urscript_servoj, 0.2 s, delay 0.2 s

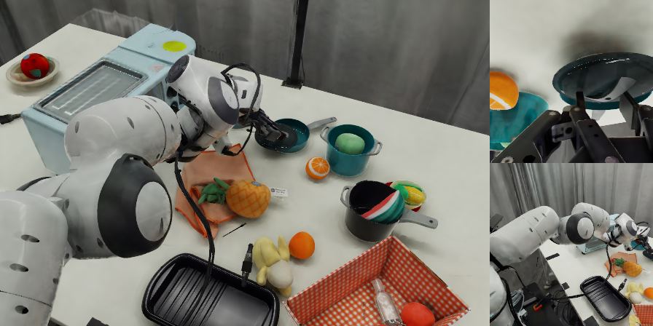R joints 10 73 -21 -49 -27 143 76, 891 -99 56, 44 -54 -72, 76 65 -2, 41. Camera 60 -260 790, 67 20 -71, 28 -96 0
servoj([0.1661, 1.2773, -0.3721, -0.8476, -0.4740, 2.5040, 1.3200])
rq_move(138)

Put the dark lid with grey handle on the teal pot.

servoj([0.1596, 1.2870, -0.3708, -0.8362, -0.4726, 2.5168, 1.3198])
rq_move(139)
